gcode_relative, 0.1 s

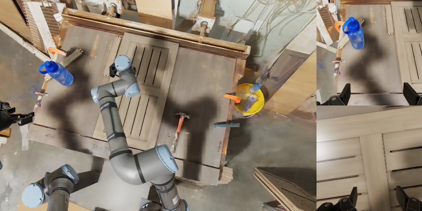R 720 15 125, 3 1 -100, 99 -11 3, 69. L 378 366 431, 49 -1 -87, 2 -100 1, 88. Camera 339 -254 1336, 23 6 -97, 25 -97 0

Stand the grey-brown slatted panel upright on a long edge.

T1 G91 G1 X0.5 Y3.8 Z-8.4 A0.0 B0.2 C0.8 S68.7
